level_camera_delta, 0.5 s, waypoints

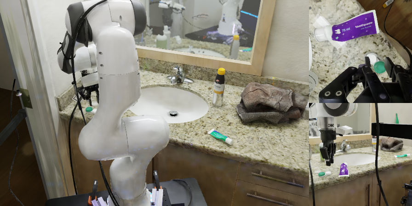R -277 776 1220, 2 100 2, -89 2 -45, 33. Camera 845, 0 54 84, 100 0 0

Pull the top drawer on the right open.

R542437434499528502501
